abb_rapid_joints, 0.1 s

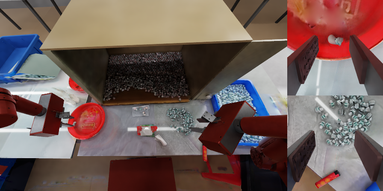R joints 159 -75 -104 -96 52 140 -2, 448 -274 143, 21 18 -96, 67 -74 0, 46. L joints -141 -71 140 -93 -52 112 28, 512 338 57, 0 1 -100, -99 -15 0, 37. Torso joints 584. Base. Camera 374 -52 589, 45 0 -89, -5 -100 -2
T_ROB_R: MoveAbsJ [158.6,-74.8,-104.1,-96.1,52.0,139.9,-1.6], vmax, fine, tool0;
T_ROB_R: g_MoveTo 45.6;
T_ROB_L: MoveAbsJ [-141.1,-70.8,140.4,-93.3,-51.7,112.0,28.0], vmax, fine, tool0;
T_ROB_L: g_MoveTo 36.7;
Set_torso [584.3];
Set_base [0.0,0.0,0.0];

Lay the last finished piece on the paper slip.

T_ROB_R: g_MoveTo 46.1;
T_ROB_L: MoveAbsJ [-140.4,-70.8,140.5,-93.4,-51.5,111.3,28.0], vmax, fine, tool0;
T_ROB_L: g_MoveTo 37.2;
